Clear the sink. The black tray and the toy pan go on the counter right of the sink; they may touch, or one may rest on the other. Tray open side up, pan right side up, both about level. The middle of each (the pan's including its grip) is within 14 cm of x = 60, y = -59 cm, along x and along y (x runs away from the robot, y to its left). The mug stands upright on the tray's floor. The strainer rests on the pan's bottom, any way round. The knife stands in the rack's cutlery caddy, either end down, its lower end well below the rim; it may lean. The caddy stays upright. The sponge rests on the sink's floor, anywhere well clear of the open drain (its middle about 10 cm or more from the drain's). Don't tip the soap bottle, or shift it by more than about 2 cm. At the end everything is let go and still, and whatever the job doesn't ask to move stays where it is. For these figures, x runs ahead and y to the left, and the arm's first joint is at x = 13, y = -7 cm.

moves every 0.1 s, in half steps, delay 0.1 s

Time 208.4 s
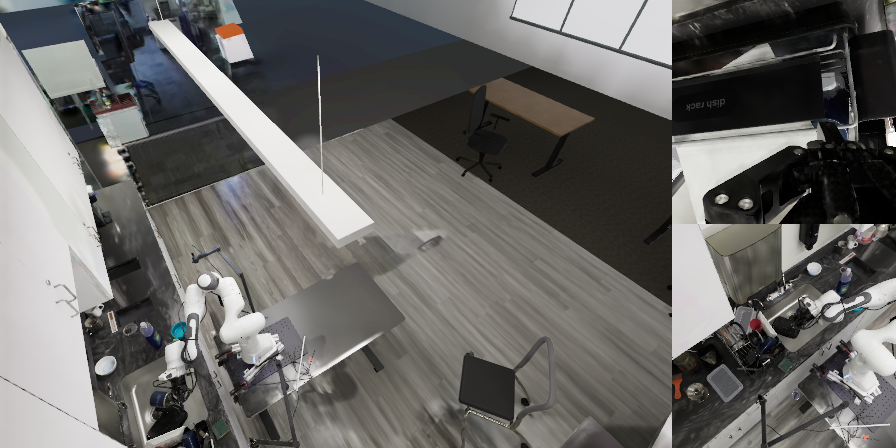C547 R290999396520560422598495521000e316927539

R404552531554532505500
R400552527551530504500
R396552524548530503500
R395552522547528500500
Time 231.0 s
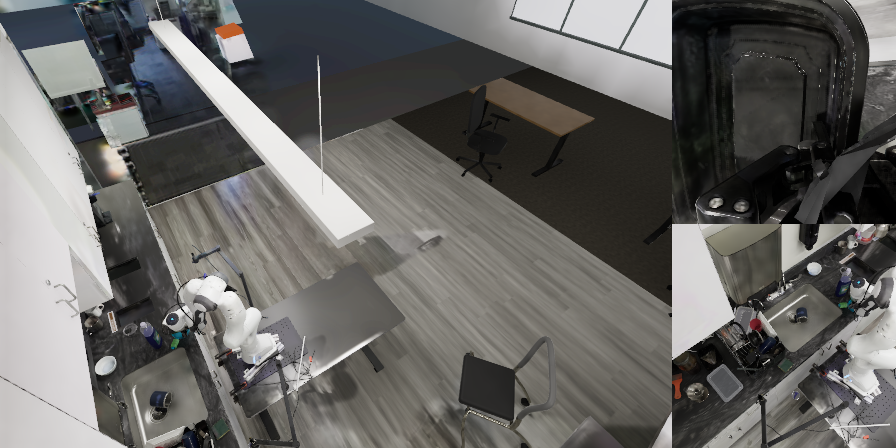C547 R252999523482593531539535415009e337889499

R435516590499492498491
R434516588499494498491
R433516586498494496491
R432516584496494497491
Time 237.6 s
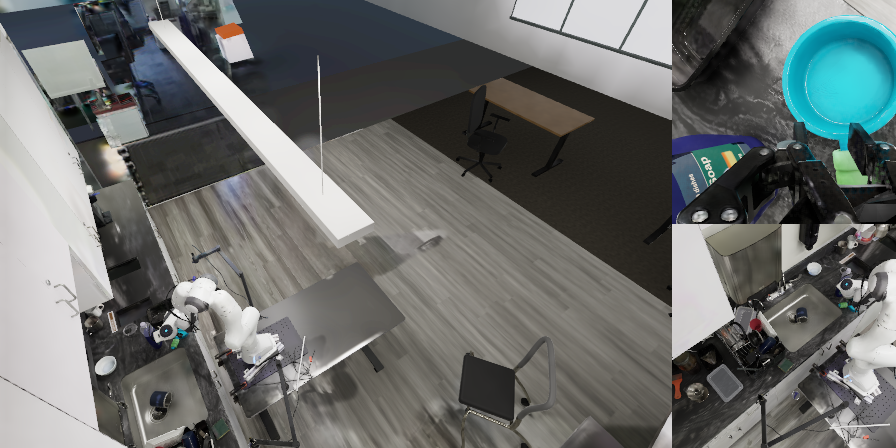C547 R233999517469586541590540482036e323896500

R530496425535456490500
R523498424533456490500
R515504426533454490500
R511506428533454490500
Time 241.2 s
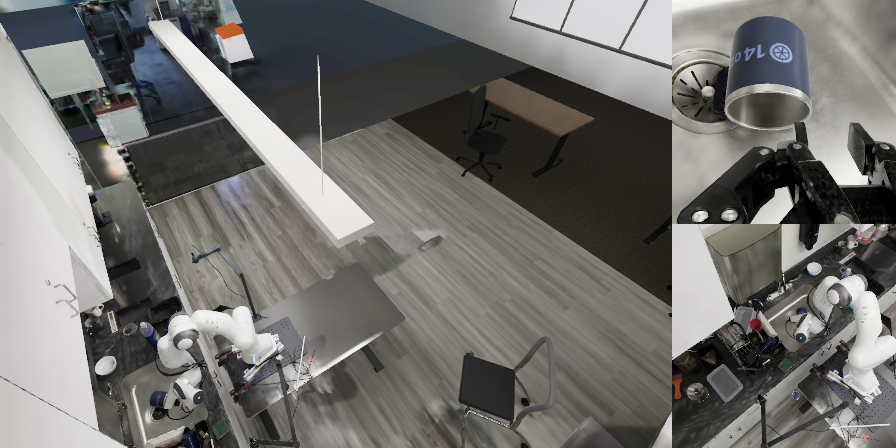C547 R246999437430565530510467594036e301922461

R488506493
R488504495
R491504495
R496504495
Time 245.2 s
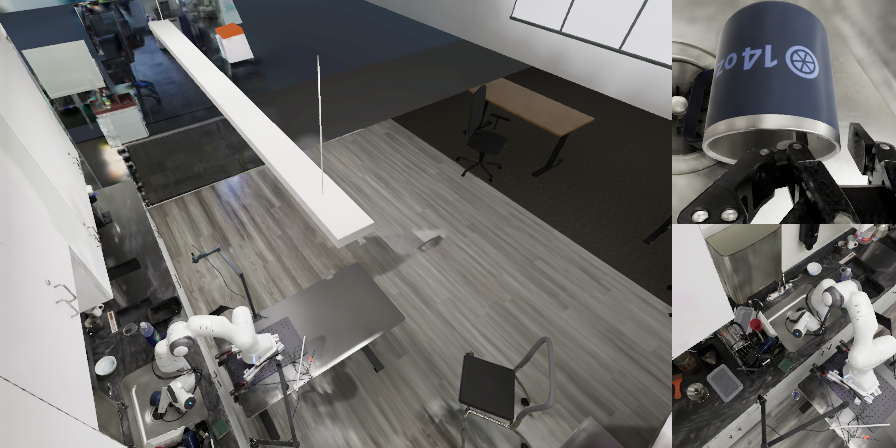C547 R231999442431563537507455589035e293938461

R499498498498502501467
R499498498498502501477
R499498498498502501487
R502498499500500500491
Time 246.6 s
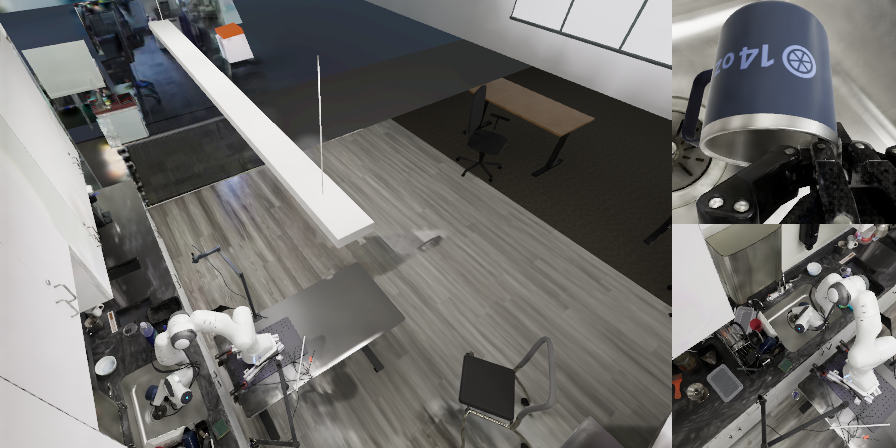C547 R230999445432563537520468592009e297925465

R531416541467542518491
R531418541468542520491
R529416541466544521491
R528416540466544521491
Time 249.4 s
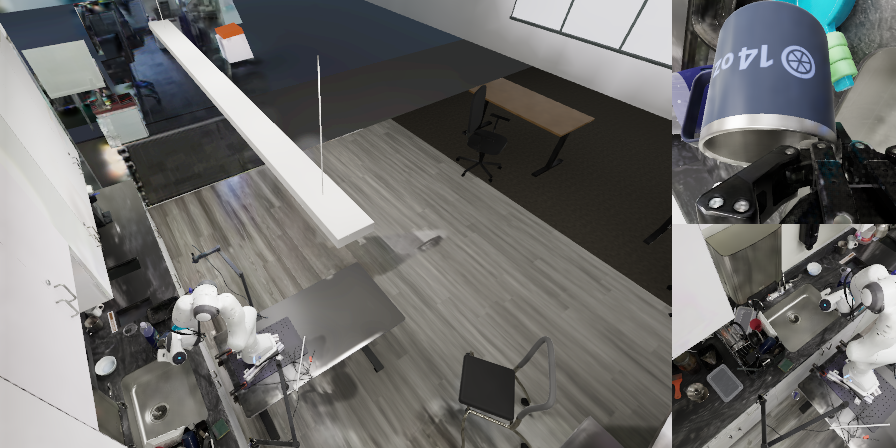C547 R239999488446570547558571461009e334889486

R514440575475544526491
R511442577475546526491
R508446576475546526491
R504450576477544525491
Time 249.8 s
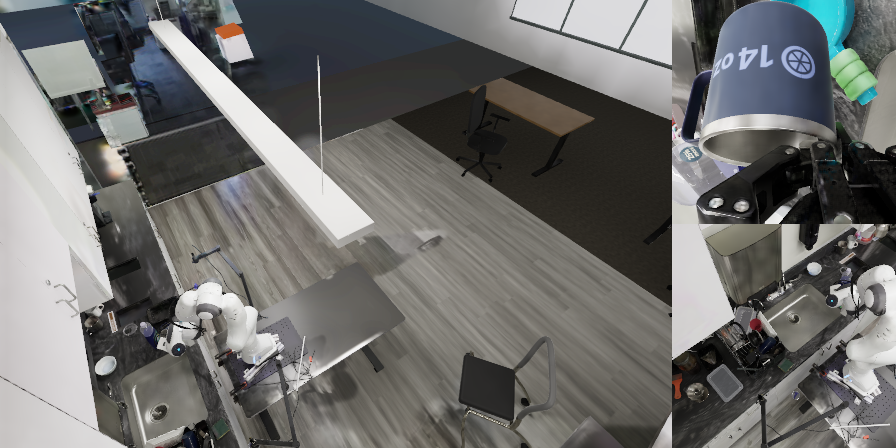C547 R239999497448571547538569438009e339887487

R497456577477544525491
R489462579476544527491
R479468579476544527491
R466474581476542529491
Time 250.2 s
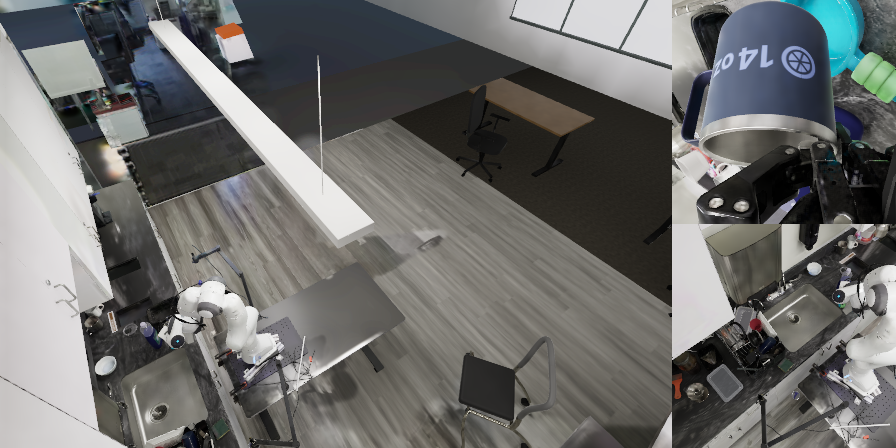C547 R238999508450572548514562422009e341887489

R457480581476540529491
R449490583476538529491
R443500584476538527491
R438506583476538527491
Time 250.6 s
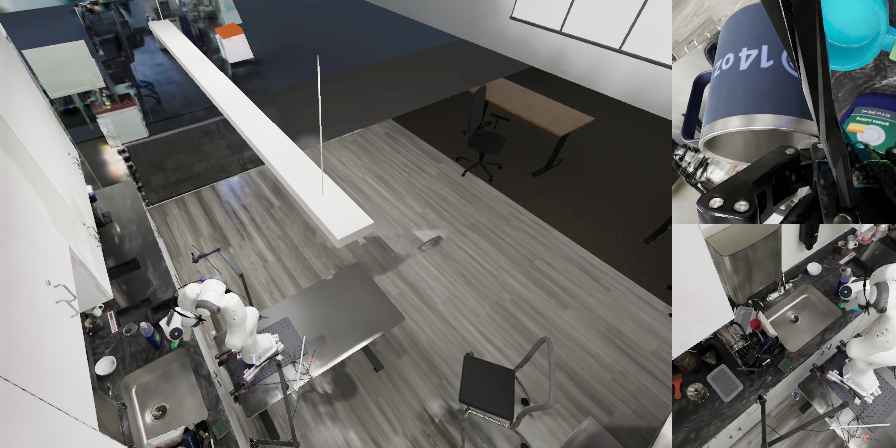C547 R234999519450572549487550414009e340887492

R436508583476538527491
R436508583476538527491
R436508583476538527491
R436506583475538530491
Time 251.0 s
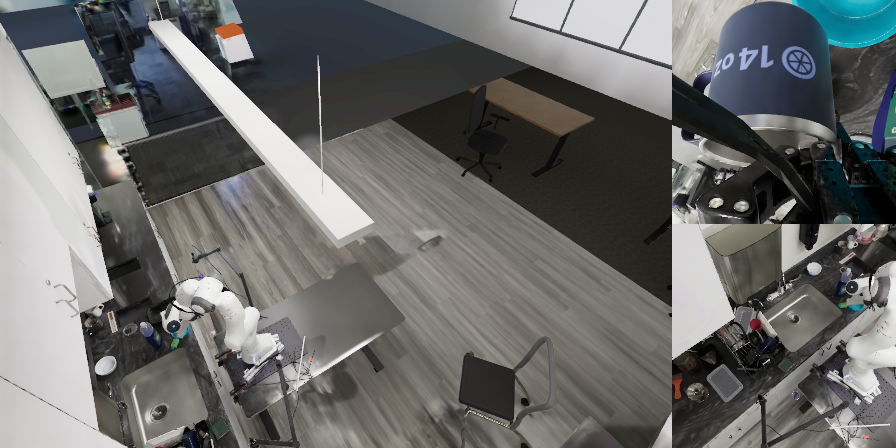C547 R227999530451572549463534414009e333890498

R434506583475538530491
R431506583477534527491
R429506582480532523491
R422508578485524519491
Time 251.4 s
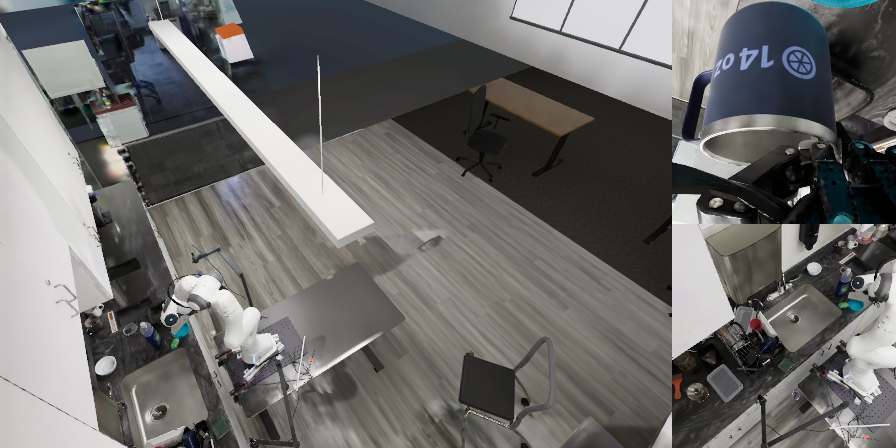C547 R219999541450572549442515420009e327895504

R417510576487518515491
R413512572492512511491e441552533
R413514567495508507491e440554532
R431510549497506504491
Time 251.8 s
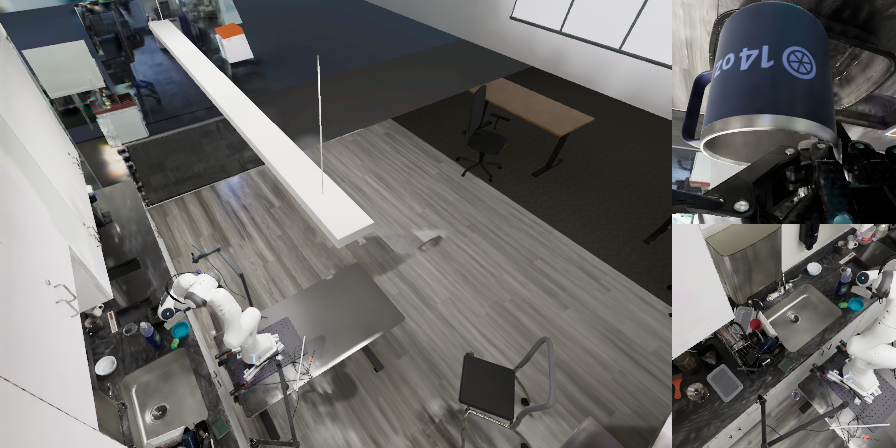C547 R209999552450571549434505425009e321900509

R433510540
R439506534
R443502534505496497491
R451502533505496497491
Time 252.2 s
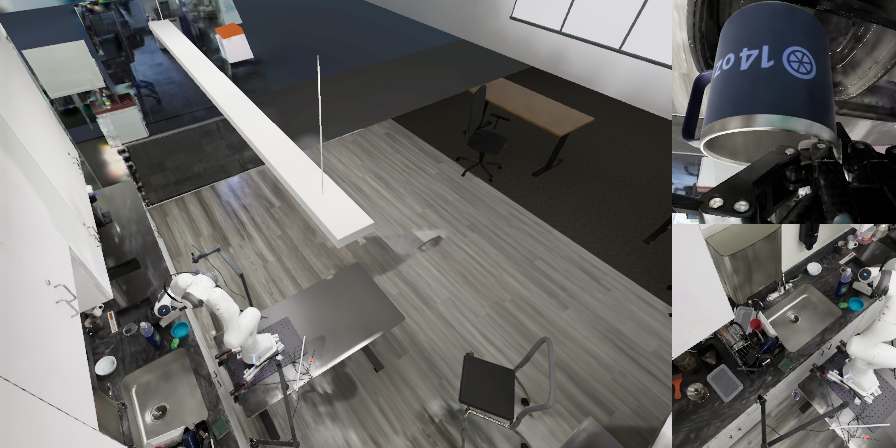C547 R201999557450571549431501427009e315906512

R457500530505496497491
R464500526505496496491
R468498522505496496491
R473498522505496496491
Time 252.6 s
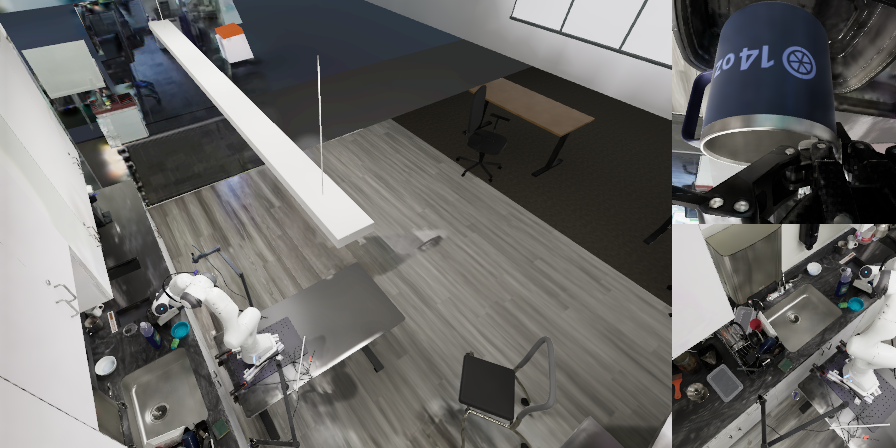C547 R196999560449571549432501427009e312909514

R475496521505496496491
R476496523505498496491
R478496519505498496491
R484496517505498497491
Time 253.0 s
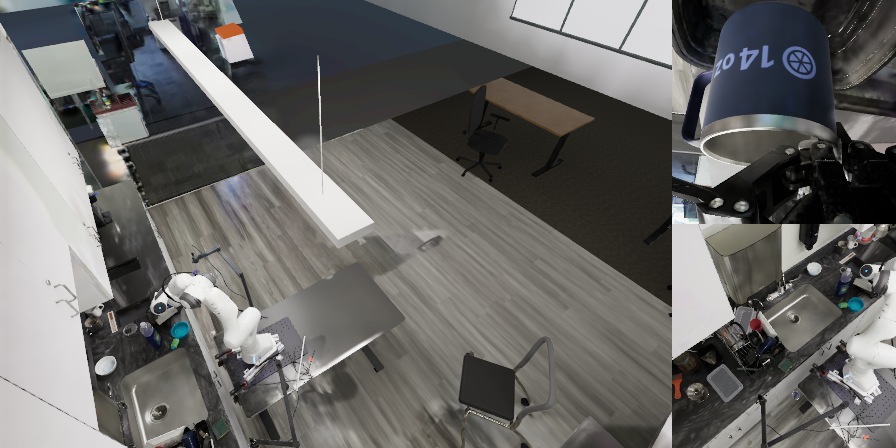C547 R193999562449571549432501427009e310911515

R489496514505496497491
R493494512505496496491
R495492512505496496491
R495492512505498497491
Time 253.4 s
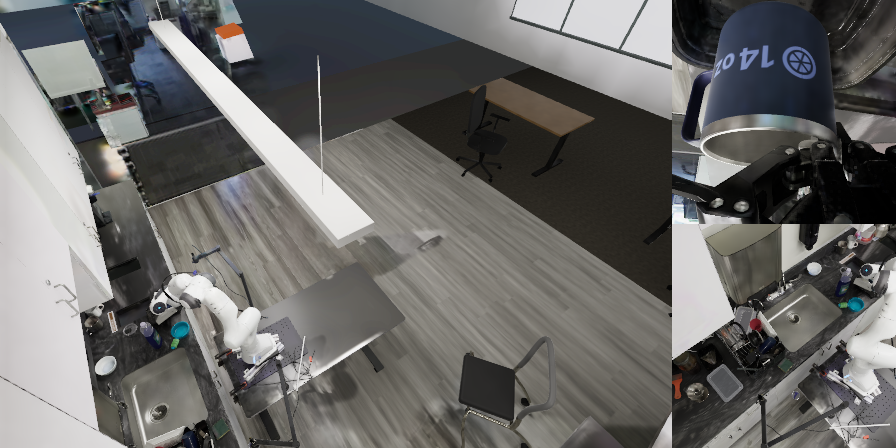C547 R192999562449571549432502427009e310912516

R495492509
R497496508
R500500504
hold
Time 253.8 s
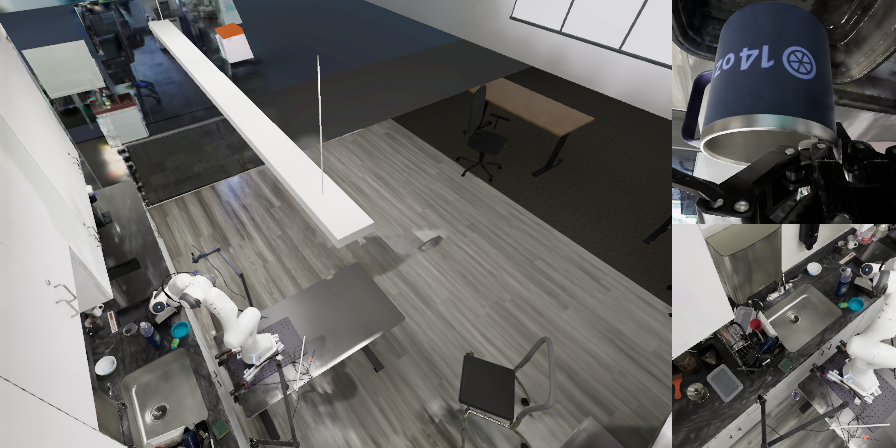C547 R191999563449571549433503426009e310912516

hold
hold
hold
hold
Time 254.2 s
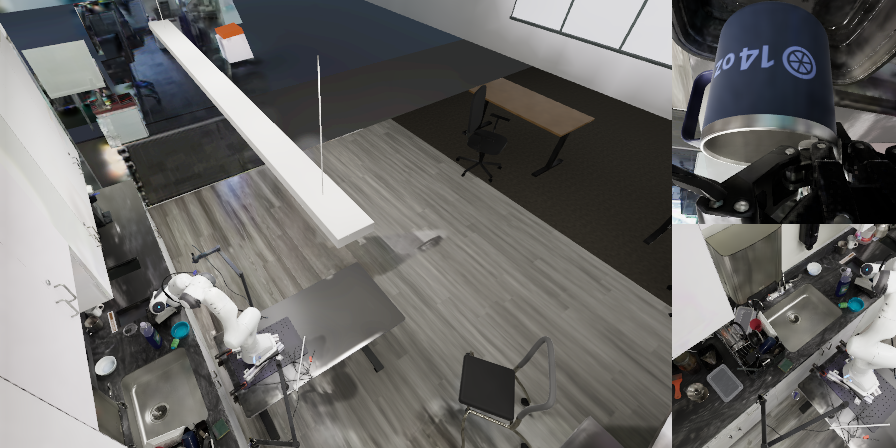C547 R191999564450571549433504426009e310913516

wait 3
R500512496
R499526494
R499546494
R497556495
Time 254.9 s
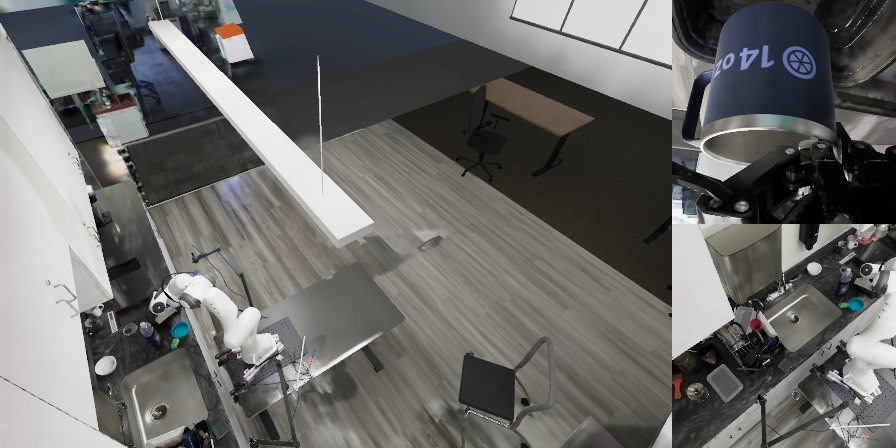C547 R192999564450571550432504426009e309913516

R496552497
R493546499
R491536500
R491528500
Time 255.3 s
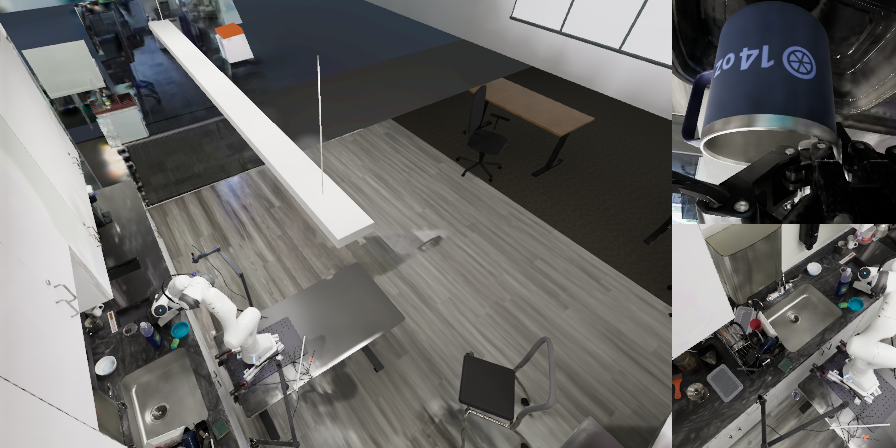C547 R193999563451572550432505426009e307917517

R490522498
R490516498
R492514497
R492516497
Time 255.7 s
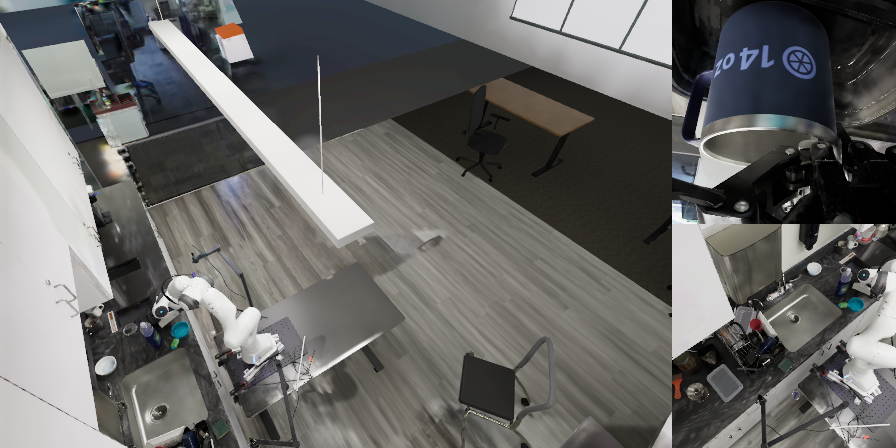C547 R192999563451572550432505426009e305919518

R495518498
R495516498
R495510498
R495504498
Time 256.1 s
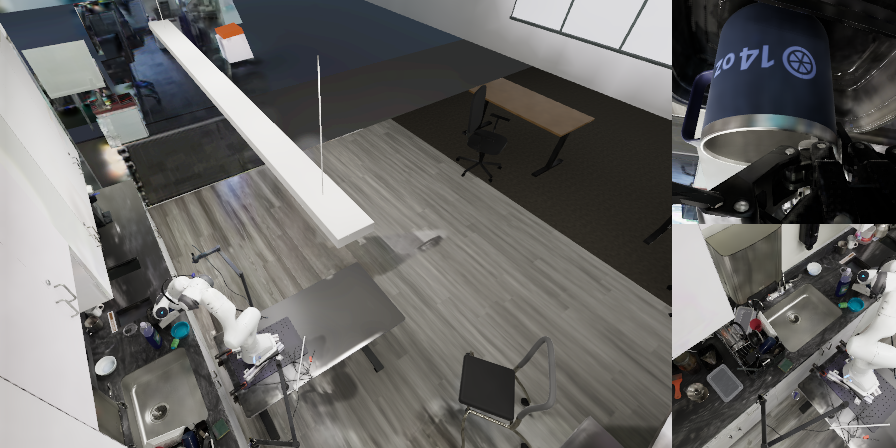C547 R192999564451572550432505426009e304921518

R495500498
R496500497
R496500497
hold
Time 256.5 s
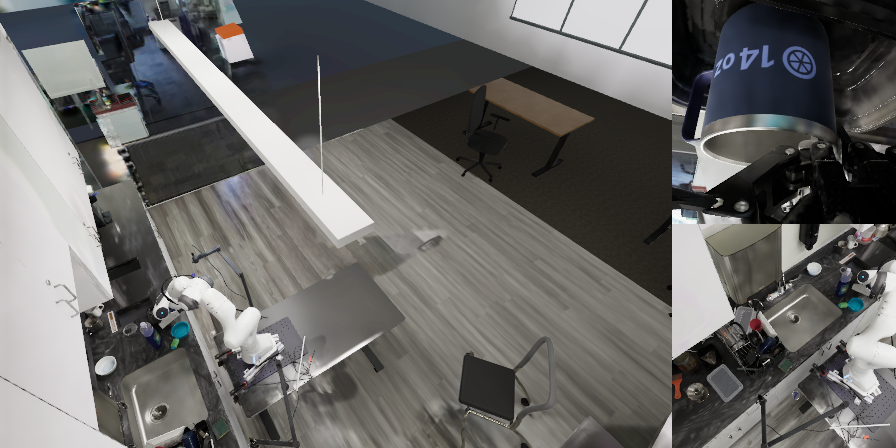C547 R192999563450571550433504426009e304921518

R499500498500500500521
R500500500500500500521
R500500500500500500521
R504504498499500498511
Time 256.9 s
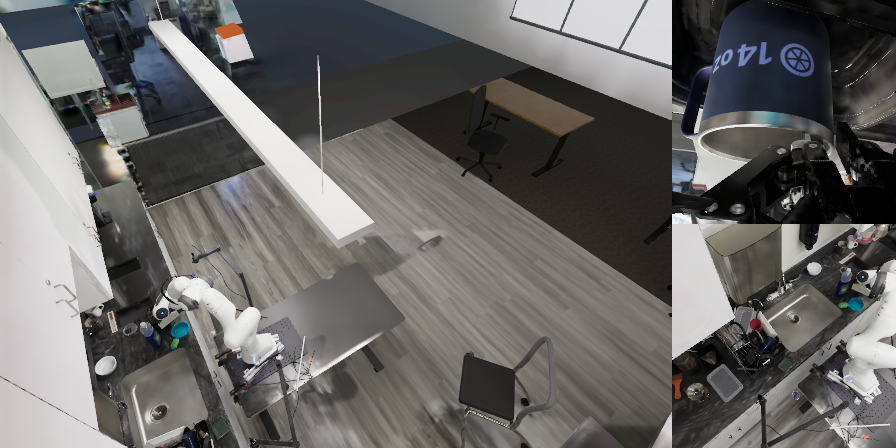C547 R191999563449570550432504426023e304921518

R505506497
R505508497
R506508499
R506506499
R506506499
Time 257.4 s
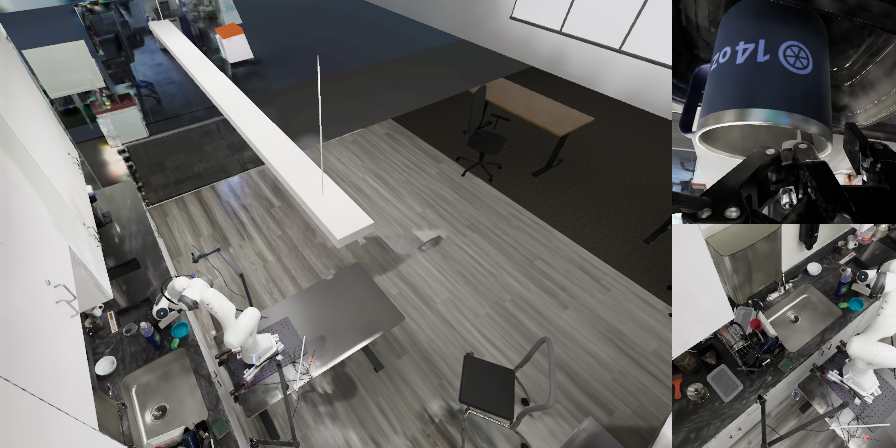C547 R191999563449570550433504426030e304922518

R506504499
R504502498
hold
hold
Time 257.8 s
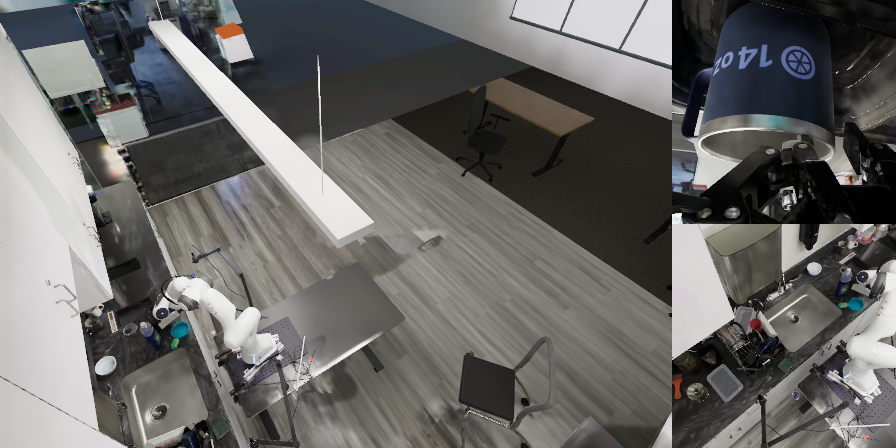C547 R191999563450570550432504427030e303922518

hold
hold
hold
hold
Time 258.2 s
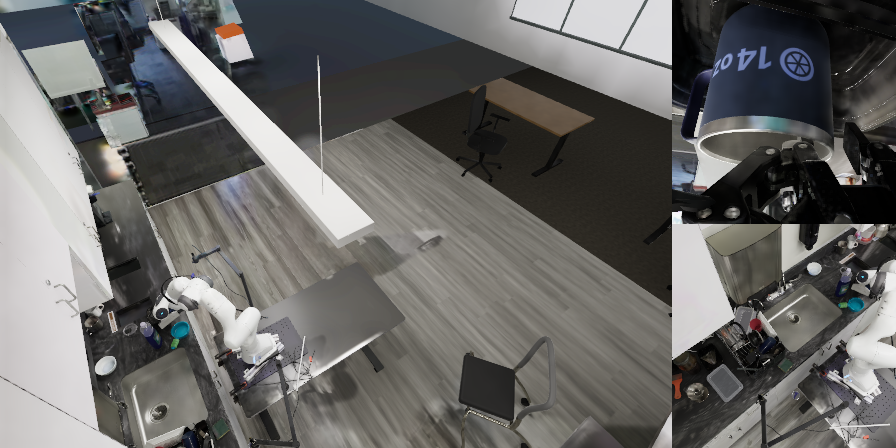C547 R191999563450571550432504427030e303922518

R505476496
R509456491
R517426485
R528402480
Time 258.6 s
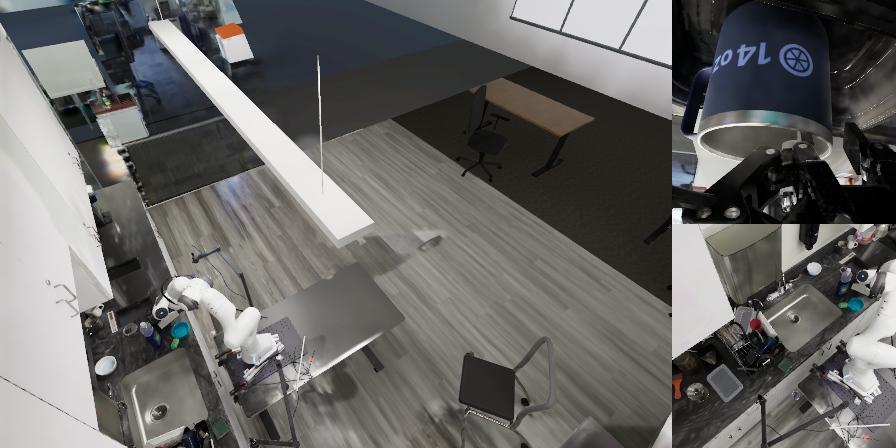C547 R191999563450571550432504427030e304920517

R553406467
R576422459
R594442452
R604456449
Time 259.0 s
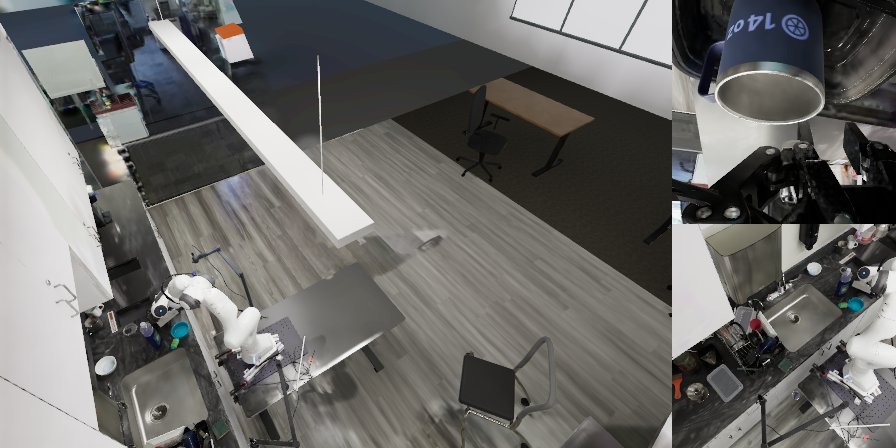C547 R195999559450571549433504426030e310912514

R605462446
R602462446502500504500
R595466440501498502500
R591468436
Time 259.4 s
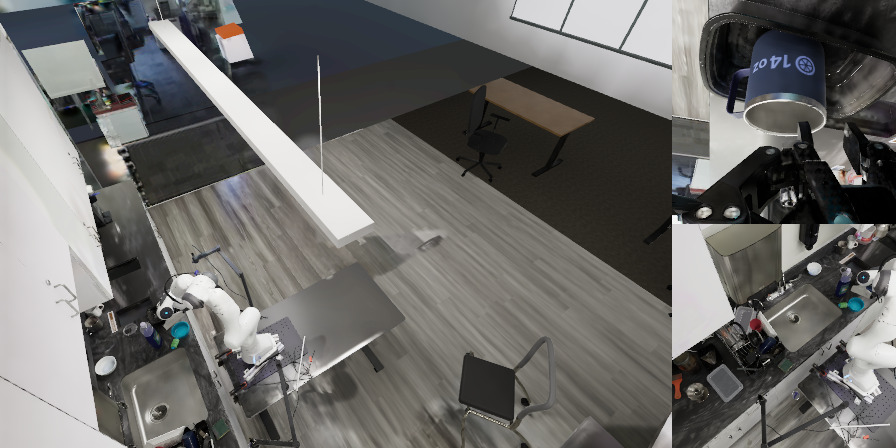C547 R209999551451573548434505425030e318903510

R581474429501496502500
R574482424502492499500
R565488419502490499500
R560494417502490499500
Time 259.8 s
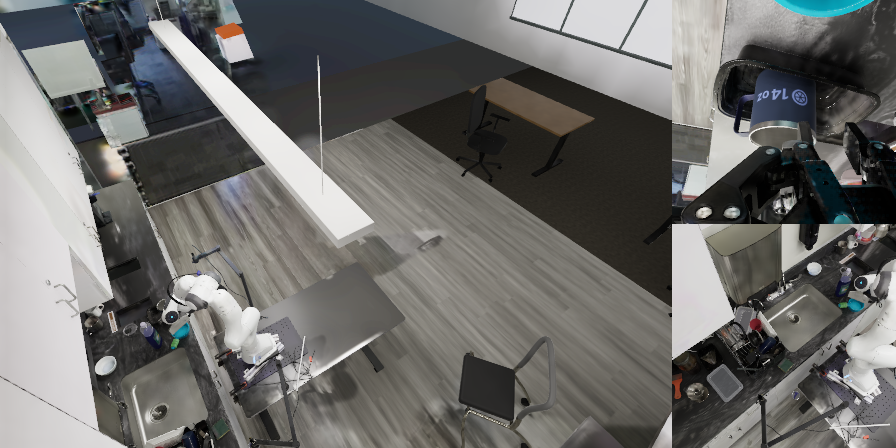C547 R220999541451575545437505423030e324896505

R555496417501490497500
R552498419501488497500
R548498421501488497500
R545500420501488497500
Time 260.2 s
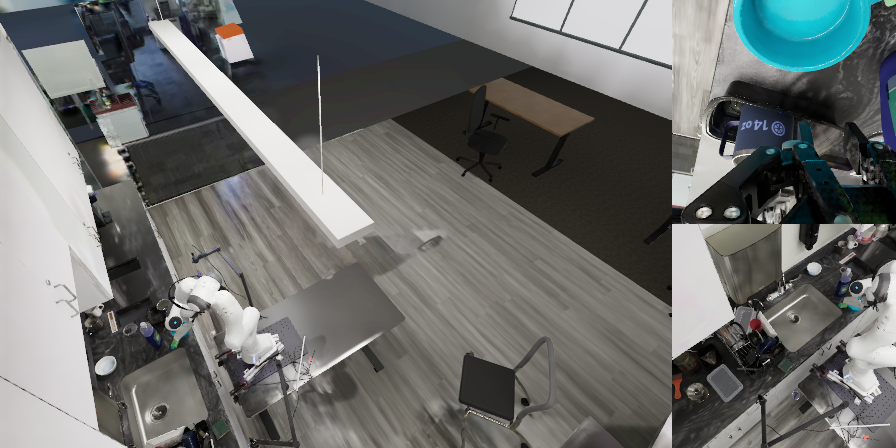C547 R228999528452578540442507419030e328893501

R540502418501486497500
R537504415501486497500
R528508415501486497500
R520510414498486496500
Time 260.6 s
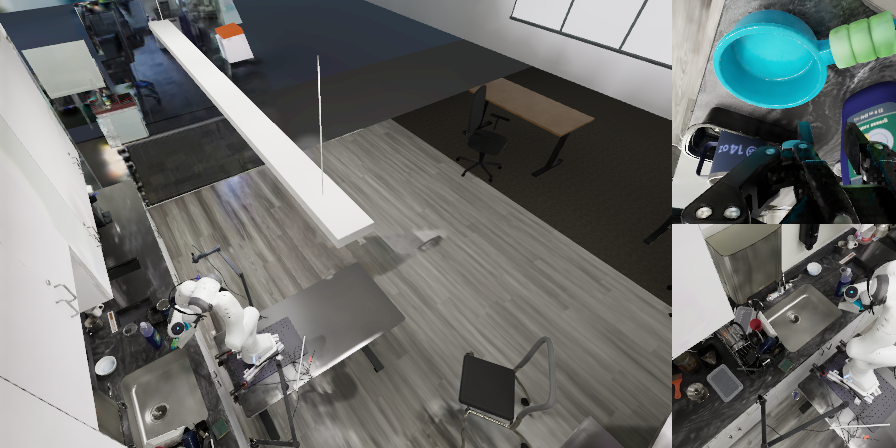C547 R235999514453581535449508414030e330892498

R512514414498486496500
R504518413499484494500
R497524412498484492500
R491530413498482492500
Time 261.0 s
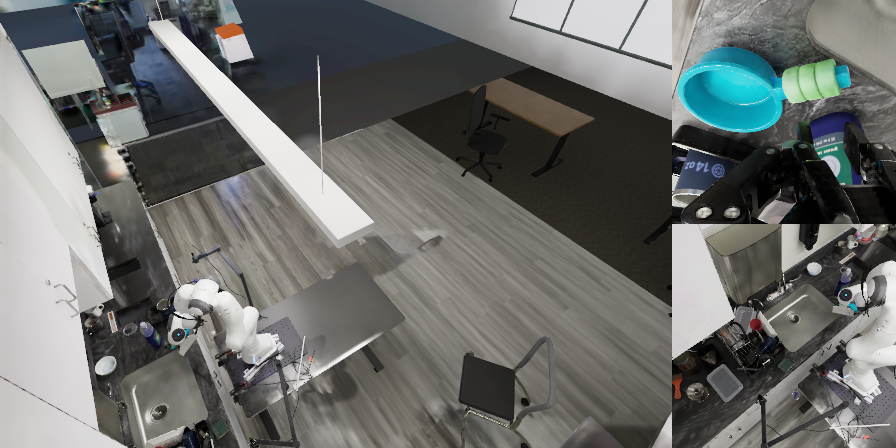C547 R238999501453583530457508410030e329892495

R487538413497482490500
R480542414497482490500
R473544413497482490500
R470544410497482490500
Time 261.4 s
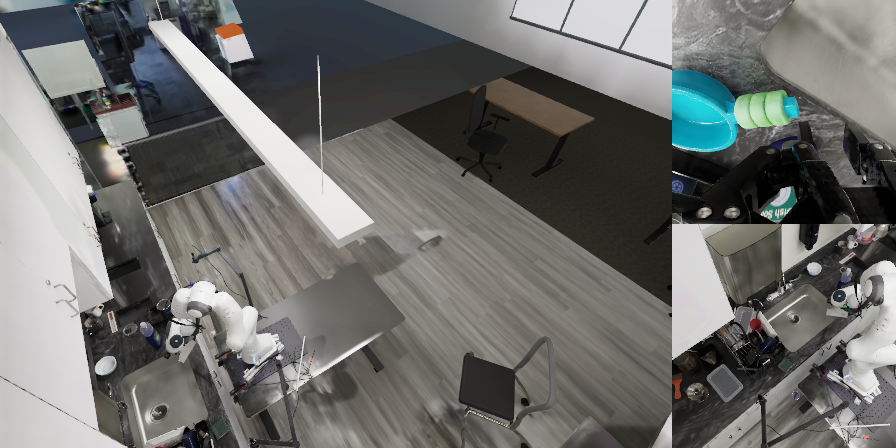C547 R239999487456586524465508407030e325894493

R469546408497482490500
R469546408496482491500
R467546409496482491500
R467548409496480491500
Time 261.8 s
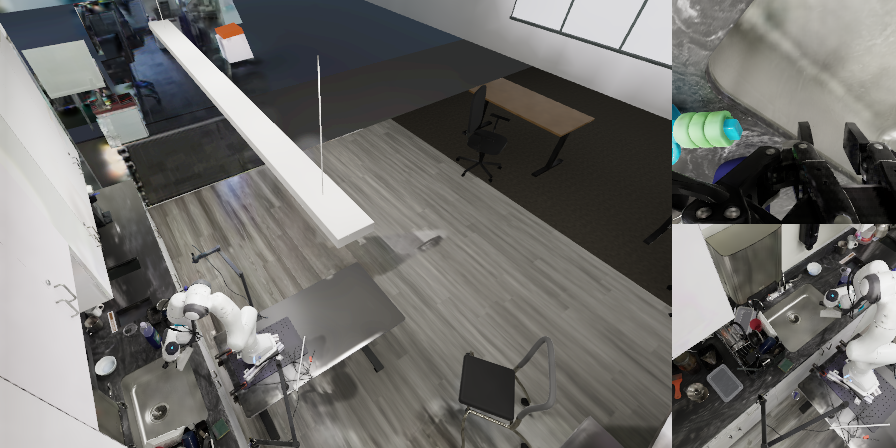C547 R237999474459590518474508404030e319898491

R468548407495480489500
R467548405495482489500
R468548402495482489500
R468548402496482491500
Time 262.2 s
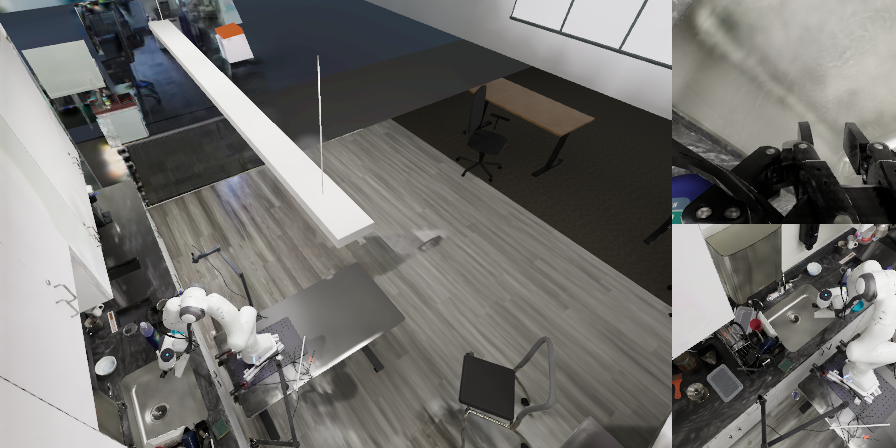C547 R236999461464592513484507402030e312903490

R469548404496482491500
R470548406496482491500
R470548406497482490500
R470548406497482490500
